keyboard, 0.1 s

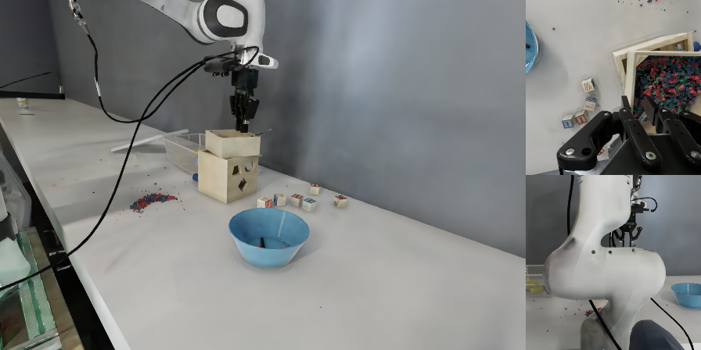R -54 129 795, -2 100 -1, -53 0 85, 28. Camera 359, 2 33 95, 100 -6 0

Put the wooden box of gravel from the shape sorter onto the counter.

> f5
